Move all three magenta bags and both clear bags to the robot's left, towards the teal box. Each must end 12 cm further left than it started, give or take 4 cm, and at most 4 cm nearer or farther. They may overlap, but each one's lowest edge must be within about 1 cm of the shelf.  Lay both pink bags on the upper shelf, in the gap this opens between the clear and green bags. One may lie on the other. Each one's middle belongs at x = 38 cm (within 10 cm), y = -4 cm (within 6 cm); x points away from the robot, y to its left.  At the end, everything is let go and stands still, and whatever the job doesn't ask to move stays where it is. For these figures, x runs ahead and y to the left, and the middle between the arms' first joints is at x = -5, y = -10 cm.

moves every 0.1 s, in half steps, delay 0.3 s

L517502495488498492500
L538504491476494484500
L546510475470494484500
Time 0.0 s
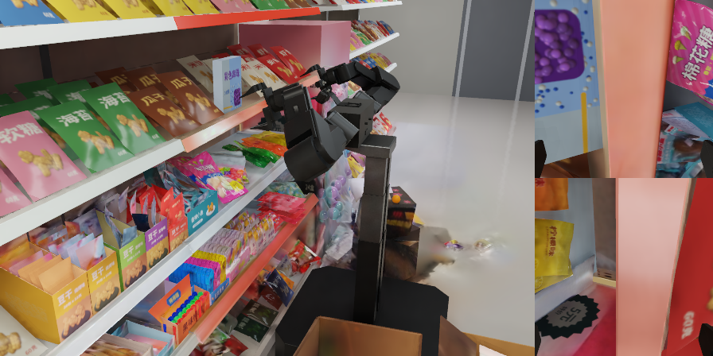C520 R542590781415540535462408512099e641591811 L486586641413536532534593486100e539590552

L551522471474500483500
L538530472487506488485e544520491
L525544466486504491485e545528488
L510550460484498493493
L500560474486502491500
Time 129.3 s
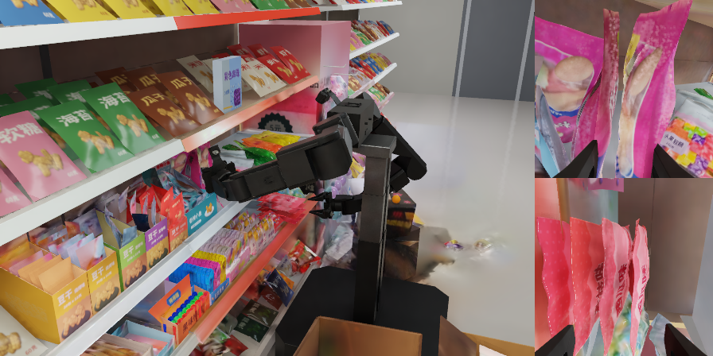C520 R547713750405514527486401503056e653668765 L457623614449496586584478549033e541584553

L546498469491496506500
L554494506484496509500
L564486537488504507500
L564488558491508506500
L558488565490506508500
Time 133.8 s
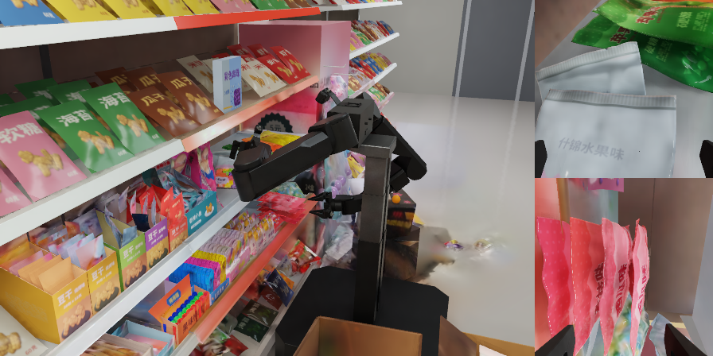C520 R547713750405514527486401503056e653668765 L483641697470542586593534516099e490610580

L497496503
L497496503
L496498501
hold
hold
hold
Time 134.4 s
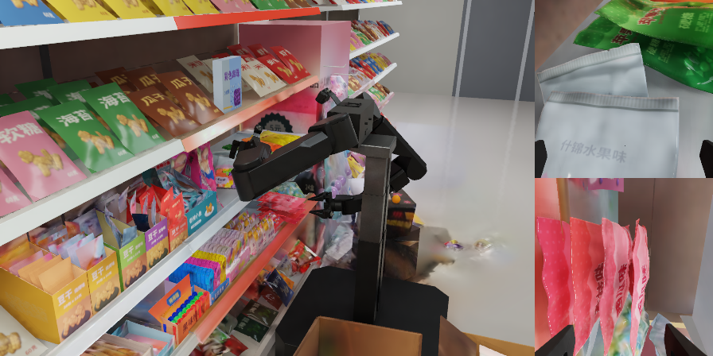C520 R547713750405514527486401503056e653668765 L482641698470541586593535516099e490611580

hold
L490516523
L481534544
L484540552
L481548544
L474550543
L481540533
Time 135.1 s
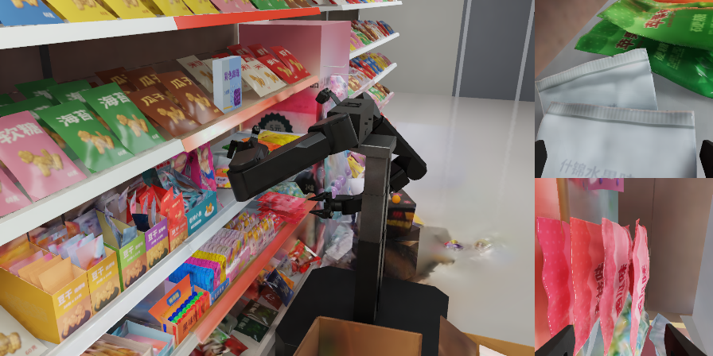C520 R547713750405514527486401503056e653668765 L479643703469540586592536516099e486613585

L490528519
L492524501495494498500
L491522495495488498500
L488522487499476496500
L493524481498466494500
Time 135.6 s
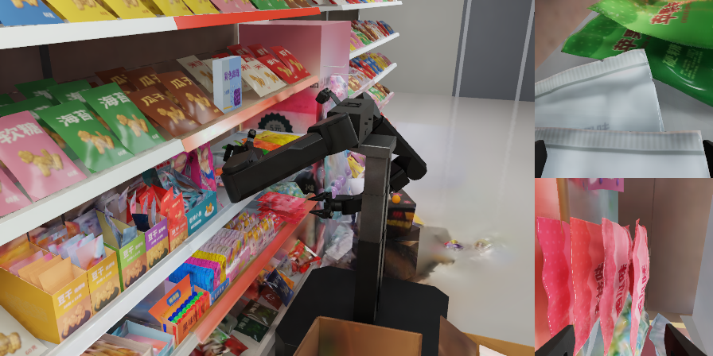C520 R547713750405514527486401503056e653668765 L475648711469540586592536516099e481618594

L501528482497466493500
L505528485497468493500
L493528471499468492500
L477524458499466492500
L469522450497466493500
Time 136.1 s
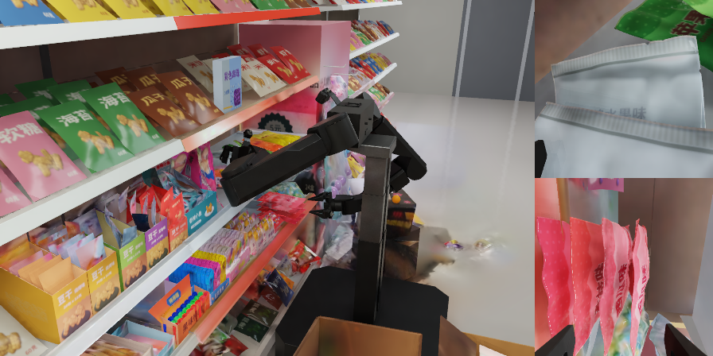C520 R547713750405514527486401503056e653668765 L468648707445538574583538542099e479622598

L473518459498472494500
L476514467497478497500
L486512480497488499500
L488510481499488498500
L487510477499486498500
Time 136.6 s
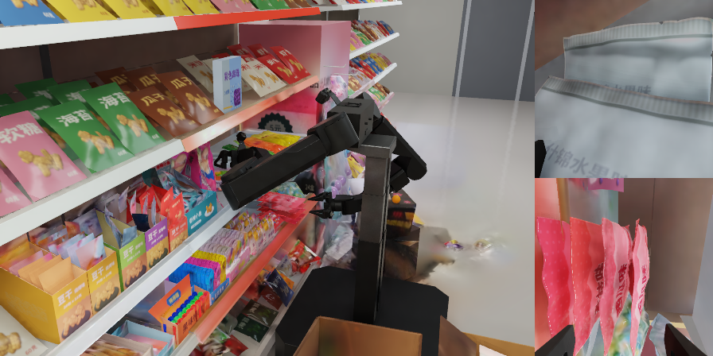C520 R547713750405514527486401503056e653668765 L462650698428540556569535564099e479626601

L487510479499488498500
L490510480499490498500
L491510484499490498500
L491510484499490498500
L491510484499490498500
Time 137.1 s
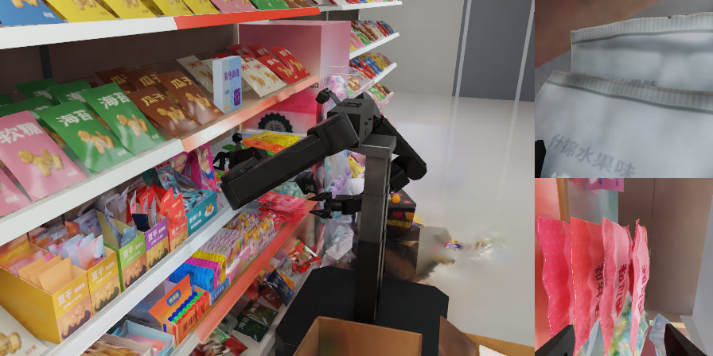C520 R547713750405514527486401503056e653668765 L458650694422540548562535570099e479626601

L493508483497492499500
L496510491
L498508494
L498508494
L498508494
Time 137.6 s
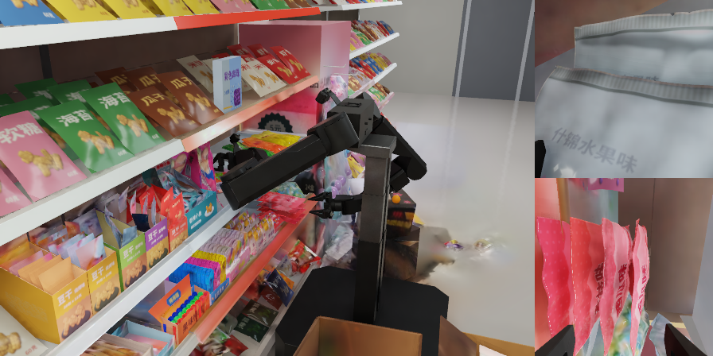C520 R547713750405514527486401503056e653668765 L456650691419540543557535574099e479627602

L499508496
L499506498
L501506497
L501506497
L501506497
L502504499
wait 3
L496500489497496499500
L488500477497490497500
L484496470495488498500
L481494469494490500500
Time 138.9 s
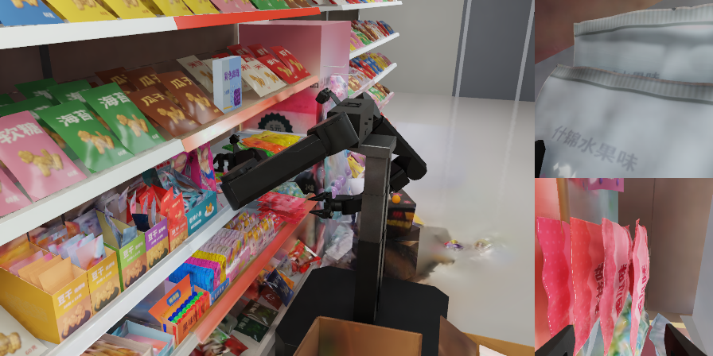C520 R547713750405514527486401503056e653668765 L456651691419541542556535575099e479627601

L481492469494490502500
L483492474496492501500
L484490481498494501500
L484488481499494503500
L483488479498492501500
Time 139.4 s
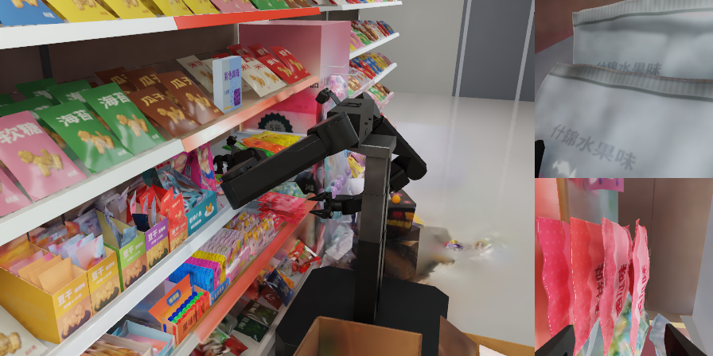C520 R547713750405514527486401503056e653668765 L454652686418545535552537577100e479625600

L483488479496492501500
L484488483499494503500
L488490487
L491488493
L494488496
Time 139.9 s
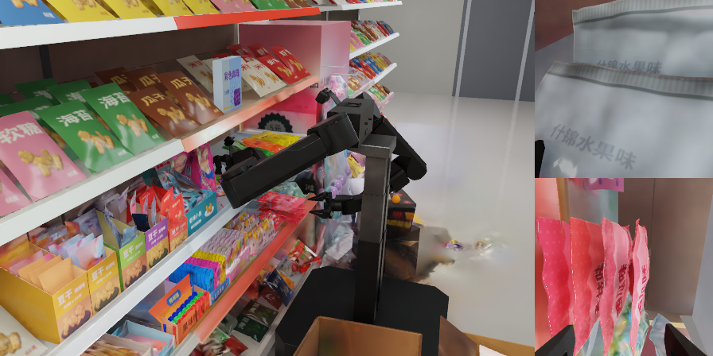C520 R547713750405514527486401503056e653668765 L453652683417546531550538578100e479624599

L494488496
L494490496
L494490496
L495490498
L496492501
L499494503
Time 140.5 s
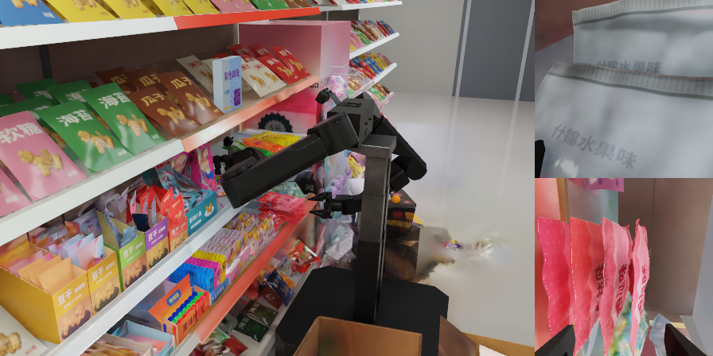C520 R547713750405514527486401503056e653668765 L452652681416546530549538579100e480623598

L500496500
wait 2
R477500512 L506496510500502500500
R455500522 L514492518500506500500
R445494529 L530480531501518502500
R452496526 L547472542500528500500
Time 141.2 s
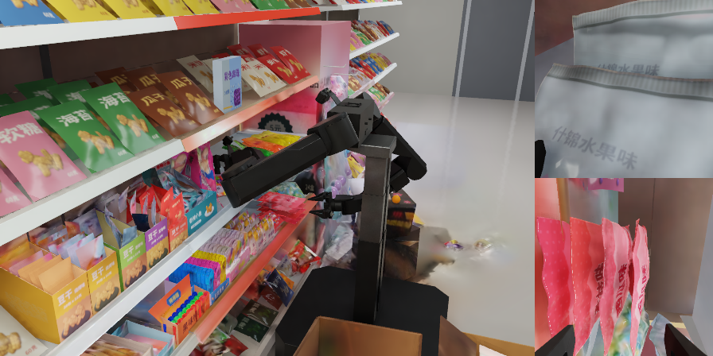C520 R547714751405515527486401504056e653668765 L452651681416546529548538579100e480623597

R460502525 L557468507507532497500
R459500527 L552466468515532500500
R474502521 L530478451509514501500
R474504521 L538486455507514497500
R470510523 L555478476514528499500
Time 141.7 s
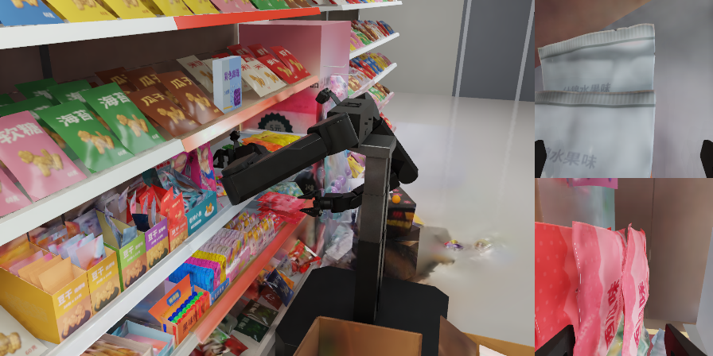C520 R535713756404514526487401504056e646672768 L458646685422544545561537570100e482619594

R474504521 L539484457506512500500
R489500511500502500494e489502511 L533484454506510500500
R503508503499502496494e499498507 L553482472514526497500
R502506499499498498488 L537488453506512498500
R501502502500498500488 L530482451504510500500
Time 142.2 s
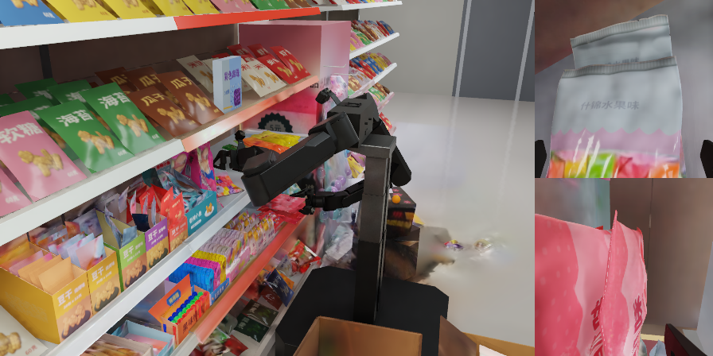C520 R528713760405513527488401503055e640675770 L464641673428539557569533564100e499610572

R501502504502500499488 L552478475512526497500
R501502504501500497488 L532486455504510499500
R500502500500500500488 L524484452504506500500
R500498500500500500488 L545482467512520497500
R502502499500500500488 L527488448503508497500
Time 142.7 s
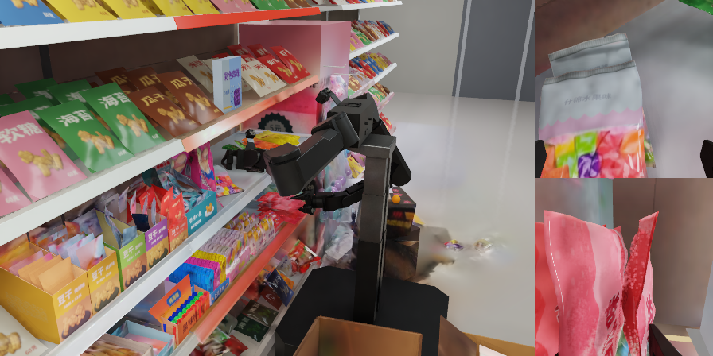C520 R528714760405514527486401504033e640675770 L473636663439535571579528554100e518597559

R502500499500500500488 L516490442503504497500
R502502499499500498489 L532482455512516497500
R502502499500500500491 L520486447506508498500
R502500499500500500492 L513486441506504498500
R502504499499500498493 L526478447512512497500
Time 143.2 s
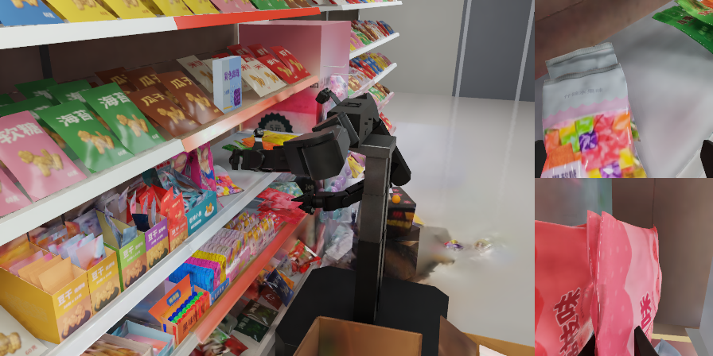C520 R528713760405514527487401504016e640675771 L484631655452528583587522543100e539584553

R502504499499500498495 L522484442507508497500
R502502499499500498495 L501496459
R502502499500500500504 L495504487
R504484499502500506500 L501506504
R506466498504500511500 L503506503
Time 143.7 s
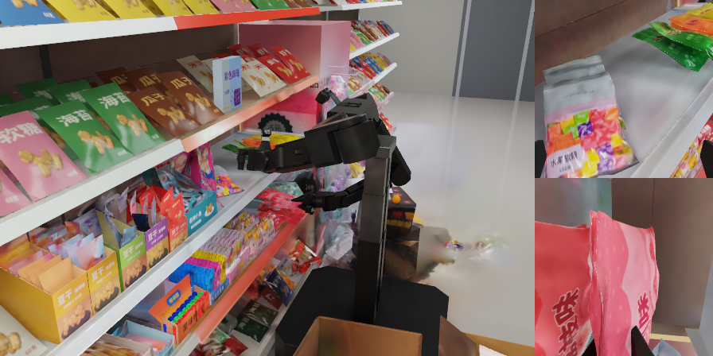C520 R528713760405514527487401504013e640675771 L490625642459522589591518537100e557574554

R512452493504498516500 L504506505
R519448488504496516500 L501504504
R519452488503496512500 L501504504
R514458492502496510500
R510458494502496510500
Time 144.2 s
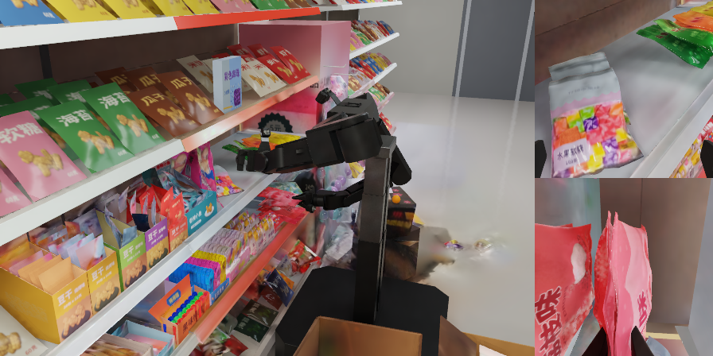C520 R530709759404508526492400502013e641674771 L490625641459522588591518538100e558574554

R510462494502498510500
R509466494502498510500
R507468497501498508500
R507468497501498508500
R507466497501498508500
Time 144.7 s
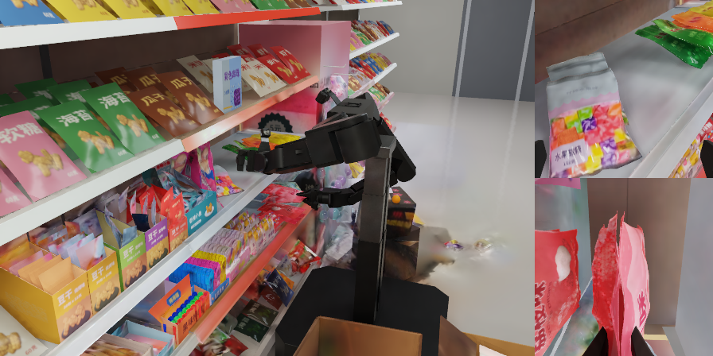C520 R534705757403504524496400501013e645671772 L490625641459522589591518537100e557574554

R506468498501498508500
R502472499503500507500
R498476501502500506500
R496478501500500506500
R497478503500500506500
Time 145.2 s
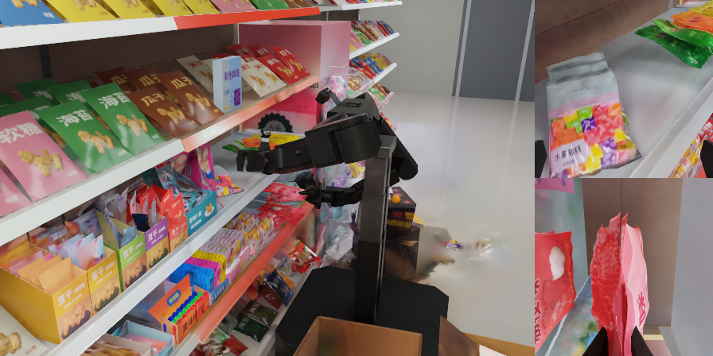C520 R536702756402503522497400500012e647669773 L490625641459522589591518537100e557574554

R499478503500502506500
R499480503500502506500
R497484499
R497492499
R500494500
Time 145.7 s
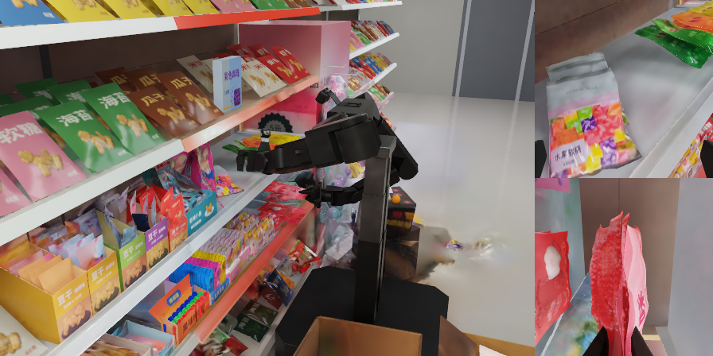C520 R536701756402502522498400500012e647669773 L490625641459522589591518537100e557574554

hold
hold
hold
hold
R523494482502494510500
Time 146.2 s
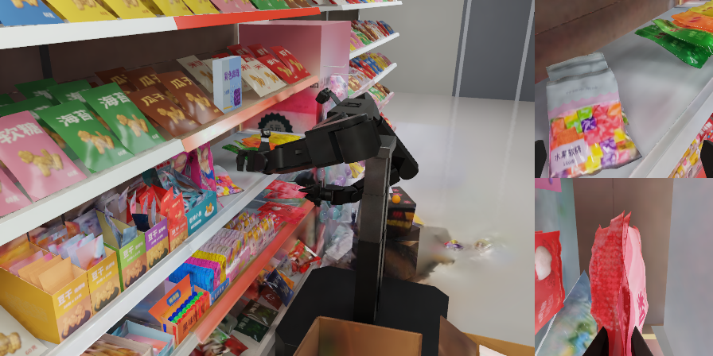C520 R536700756402500522500400500012e648668772 L490625641459522589591518537100e557574554

R549490465504488520500
R555514470504488511500
R556530469505490507500
R558516462504488516500
R549516465502490510500
R547516466499484507500
R549502461497476514500
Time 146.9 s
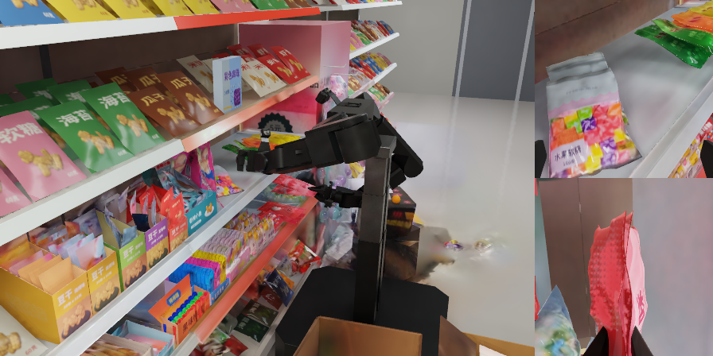C520 R546694749403480511520402496012e651666771 L490625641459522589591518537100e557574554

R544496459496468510500
R537498470495466504500
R535490475495464504500
R532486472493466505500
R526484474494466507500
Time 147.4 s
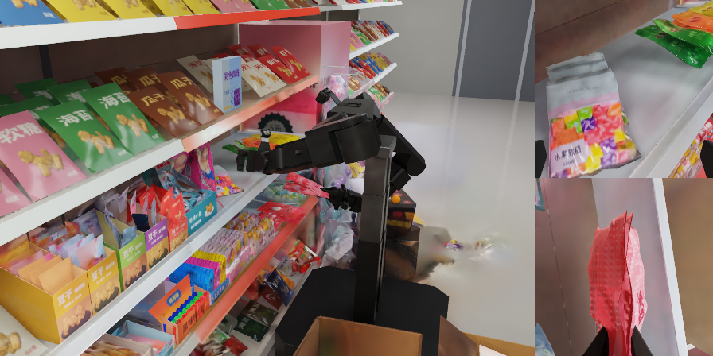C520 R558691739406466493534406504012e652665772 L490625641459522589591518537100e557574554

R527484476496466506500
R517474472496466501500
R504462468494466500500
R491436462490464502500
R480428461489464500500
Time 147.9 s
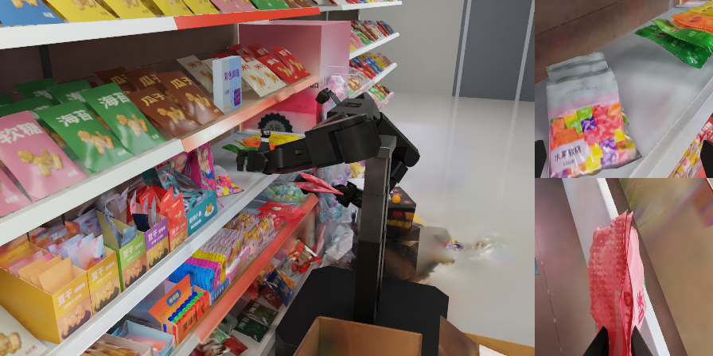C520 R567685731415460467535408520012e646660784 L490625641459522589591518537100e557574554

R479422463488464498500
R475420465488466498500
R461412473493472499500
R447402480497480499500
R441394487497480499500
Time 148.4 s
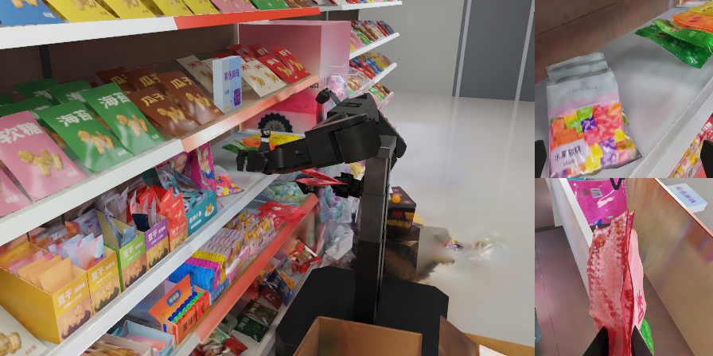C520 R564672721427460445523409535012e634655798 L490625641459522589591518537100e557574554

R442396484495478498500
R442418480500484500500
R445438475502492499500
R450456477500496496500
R445460470499500498500
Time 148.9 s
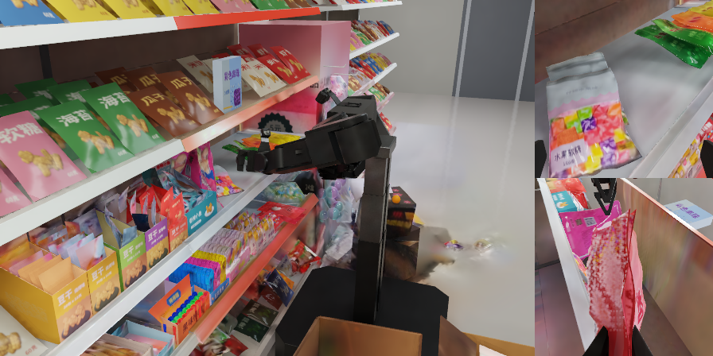C520 R550653716436464432510408538012e621650807 L490625641459522589591518537100e557574554

R439468466501504497500
R434468464501506497500
R460472475
R461470477500506500500
R446482468507516491500
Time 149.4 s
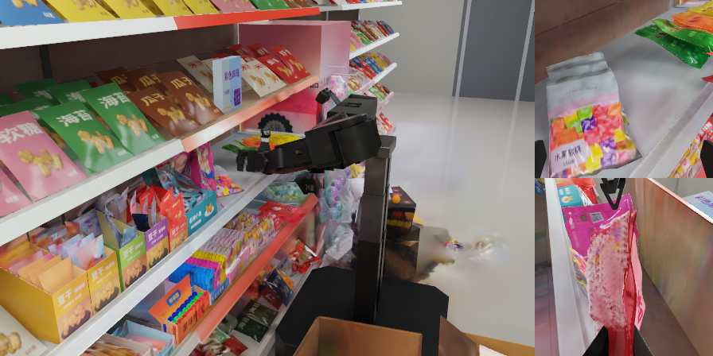C520 R535647709433474431503406533012e610656806 L490625641459522589591518537100e557574554

R455472468502512499500
R467458466501514502500
R459474467510524492500e416546452
R455458458507526495500e390556430
R467444451506522498500
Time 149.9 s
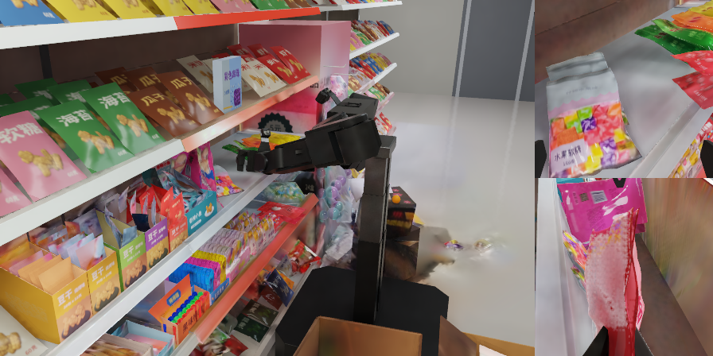C520 R524645703423482438500404528012e597668798 L490625641459522589591518537100e557574554

R475454458504524494500
R473460465504524494500
R473470481504524494500
R469478497507528495500
R464490508510530494500e436500444
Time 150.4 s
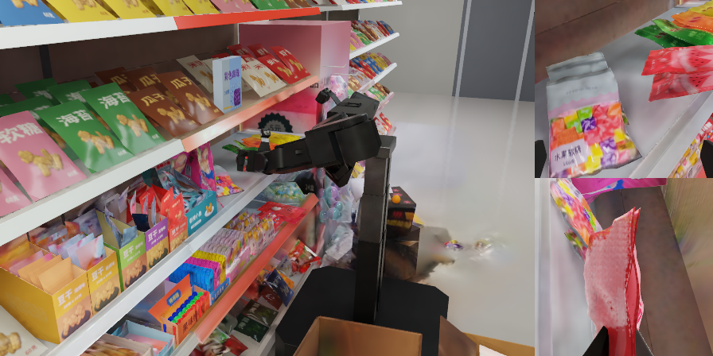C520 R513640696407497463496401517012e575679780 L490625641459522589591518537100e557574554

R460494503510528494500e439498445
R449504503516528496500
R447514502514528492500
R442518506516530491500
R441516504514528492500e482510434
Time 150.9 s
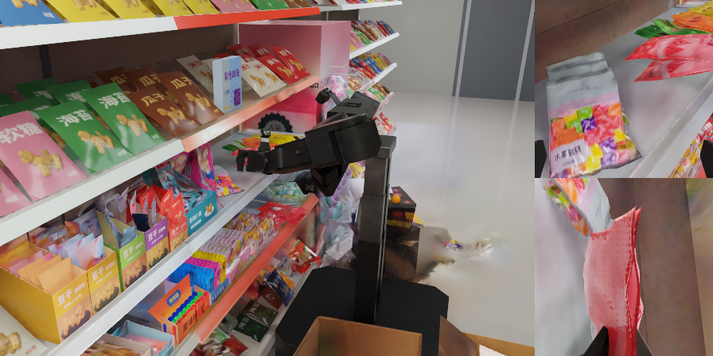C520 R506637698401505490494401510012e561683762 L490625641459522589591518537100e557574554

R457510500510516494500e497512443
R473522496501508493500
R479532502502506495500
R477536501504504494500
R482534503506504493500e519510494
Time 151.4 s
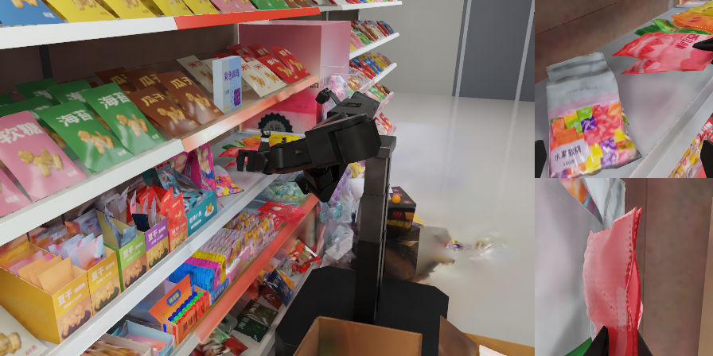C520 R495639701401509512491400502012e556685750 L490625641459522589591518537100e557574554

R487528499506502493500e518512486
R492528497500502494500
R490518496
R490522496
R488524498505502496500
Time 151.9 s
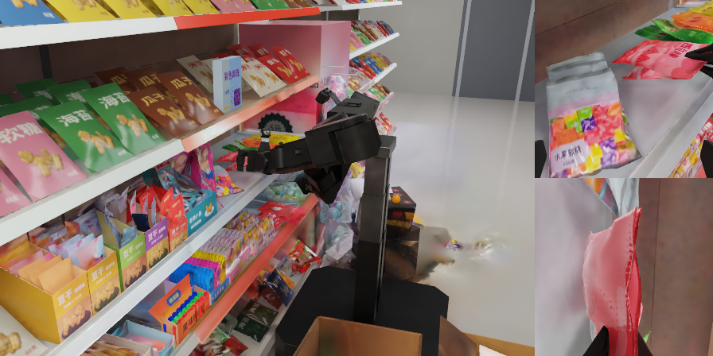C520 R492644702402511516489401502012e560687750 L490625641459522589591518537100e557574554

R493524499507502495500e509504496
R493518494505500496500e507504495
R497516493
R495514493
R495514493503498497504
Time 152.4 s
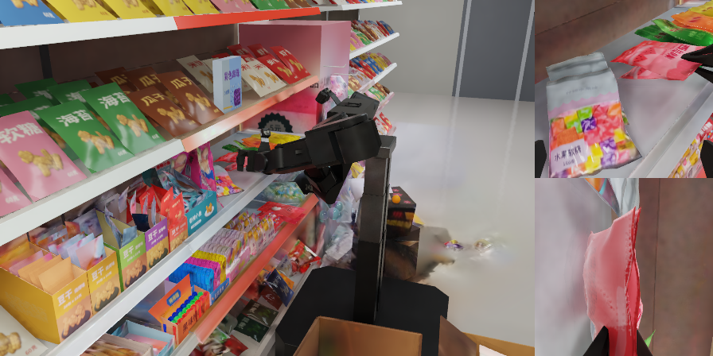C520 R491645703402510518490400503012e561687750 L490625641459522589591518537100e557574554

R495514493
R496514495
R498510494
R499508496
R499504498
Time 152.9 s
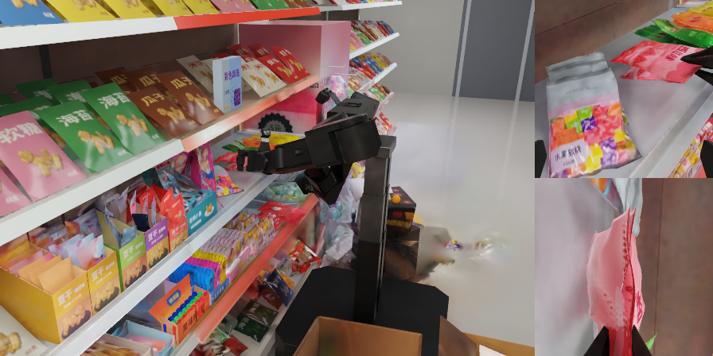C520 R491646702402511518490401503011e562688749 L490625641459522589591518537100e557574554

hold
hold
hold
hold
R501498502500500500530
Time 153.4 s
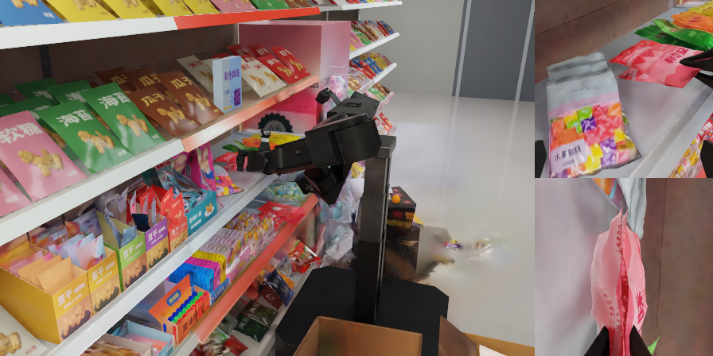C520 R490647702402511517489401502011e562688749 L490625641459522589591518537100e557574554

R501498502500500500530
R501498502500500500520
hold
hold
hold
hold
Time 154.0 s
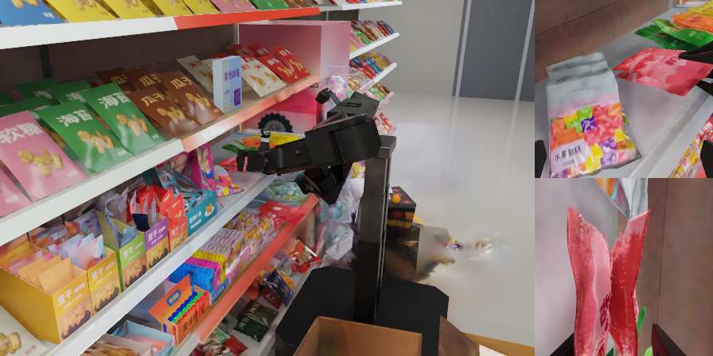C520 R490647702402511517489401502040e562688749 L490625641459522589591518537100e557574554

R528498495
R556498490501496502500
R549496487497494503500
R545496493
R545492493499498503500
R551496486498494501500e538516483
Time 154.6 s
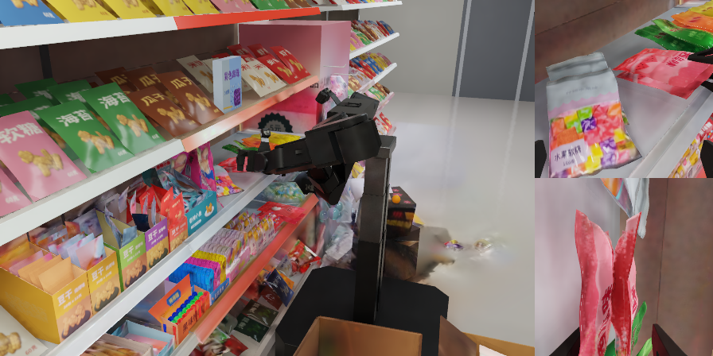C520 R496648701402512516488401501040e564689749 L490625641459522589591518537100e557574554

R532496494e532514483
R527496493496496501506
R526492494497498503506
R527494493
R524498495
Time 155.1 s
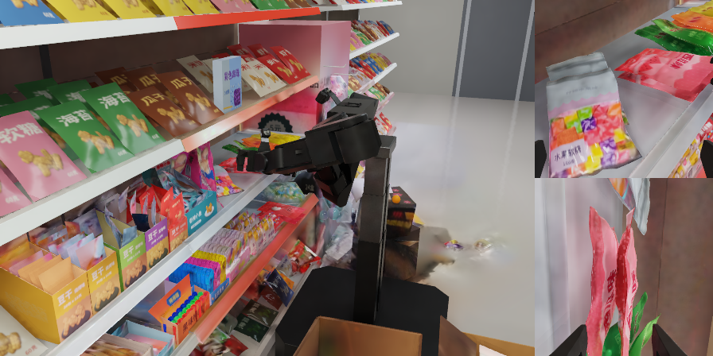C520 R504648700402511514488401500041e570691748 L490625641459522589591518537100e557574554

R520496496e525508486
R520496496498498501500e527508487
R521500494
R517494495
R512496497
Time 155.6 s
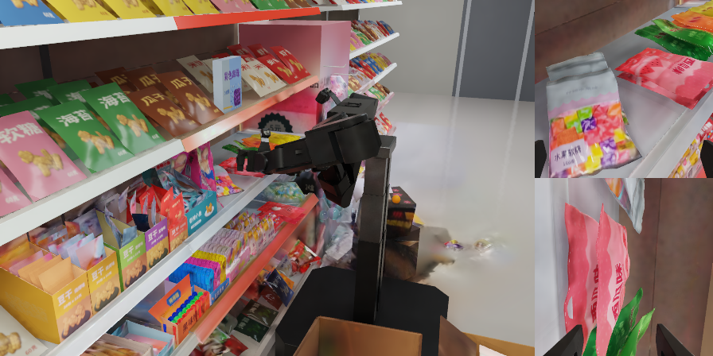C520 R508648699401510514490401500045e573692747 L490625641459522589591518537100e557574554

R508496499
R506498500
R504498499
R504498499
R504498500
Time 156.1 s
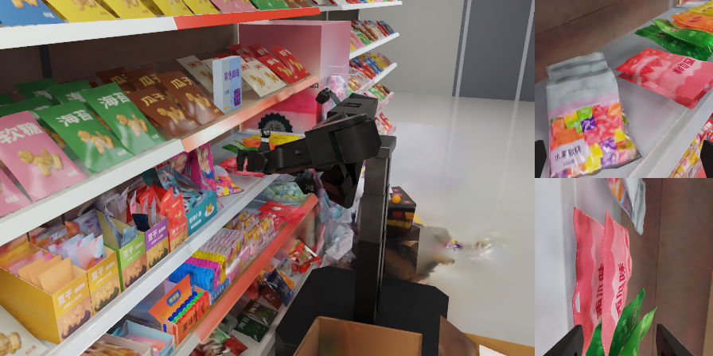C520 R511648698401511512489401501045e575693745 L490625641459522589591518537100e557574554

R504498499
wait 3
R501488502501494508494
R501478502503490514494
R496466512506486521488
R487448516506484530488
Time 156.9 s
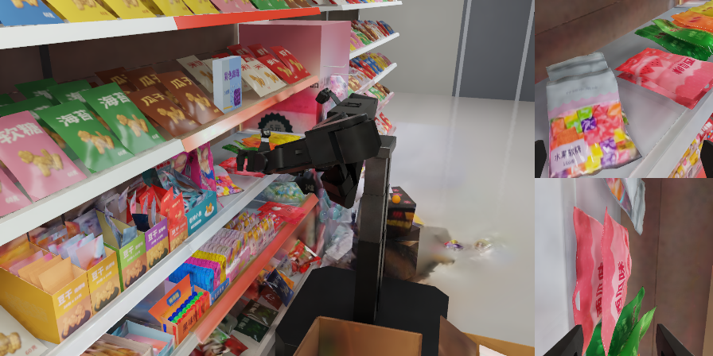C520 R511647698401510512490400502044e575692747 L490625641459522589591518537100e557574554

R479444528507482534488
R474444532506478532488
R468448554510480530488
R465446570507480529489
R470464581510486515494e515410640
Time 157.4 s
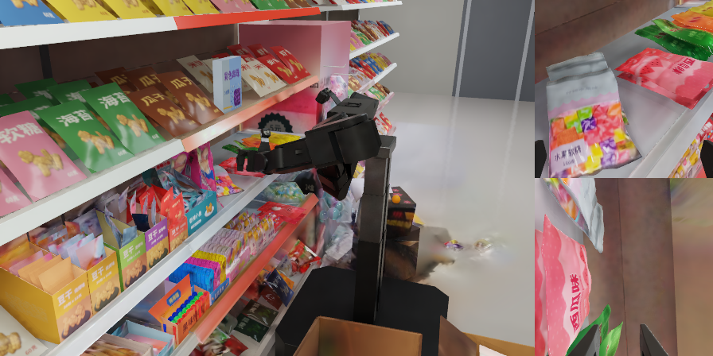C520 R510638699401489495511401501022e571686763 L490625641459522589591518537100e557574554

R473478584514492503500e526408623
R479472582515492505500
R483478561510496504500
R486488555510500498500
R487490548509496494500
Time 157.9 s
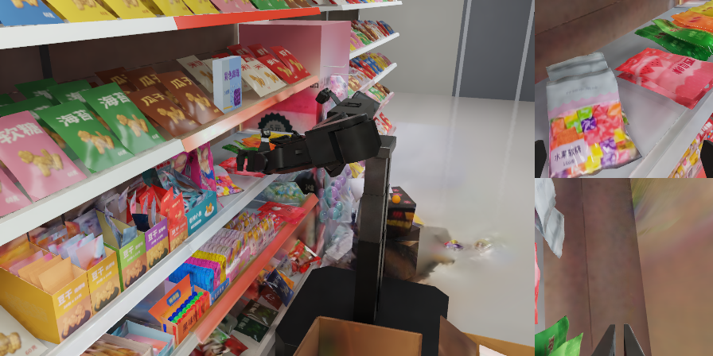C520 R505629714406477475524403500005e573668794 L490625641459522589591518537100e557574554

R488486561512500497500
R489488552510502498500
R489490537506502500500
R487492531506500498500e511456528
R487494531e510456526
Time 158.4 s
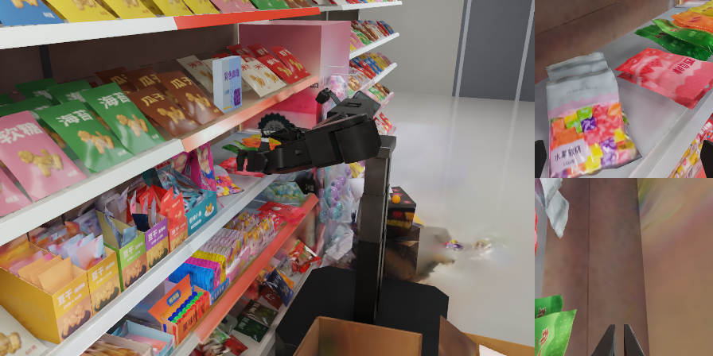C520 R504627725407482469520402494005e583655808 L490625641459522589591518537100e557574554

R487494531508502499500
R489502522505500496500
R489496526506502498500
R489496526
R487492527504502500500
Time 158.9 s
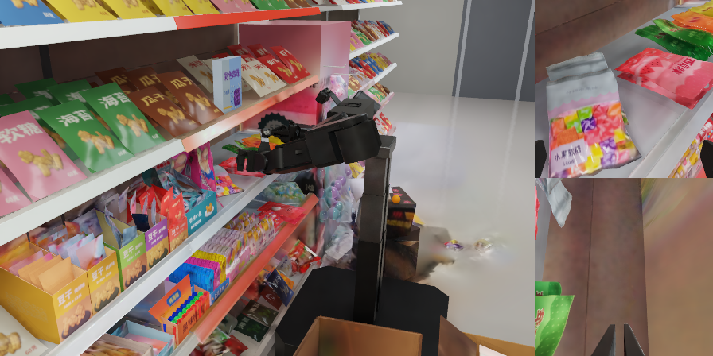C520 R503626730407485466519402492005e587647813 L490625641459522589591518537100e557574554

R488494520
R488492518503504503500
R490492513
R490494513
R490494513
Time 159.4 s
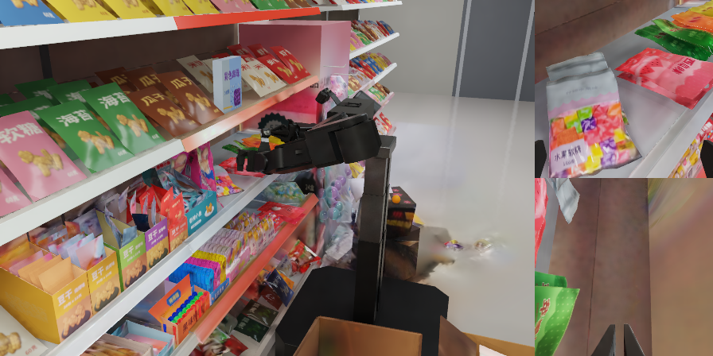C520 R503627733407488465516402490005e589643815 L490625641459522589591518537100e557574554

R490494513
R493492509
R496496506
hold
hold
hold
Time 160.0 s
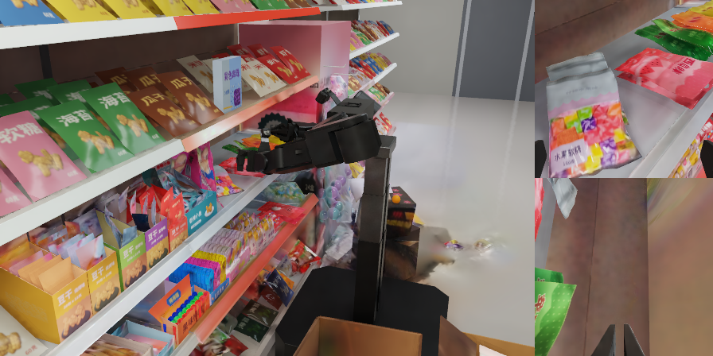C520 R502626734407487466517402489005e589642815 L490625641459522589591518537100e557574554

hold
Re489474511
Re480448519
R499508498e472432522
R500510496e469432519
R501506497e466426518
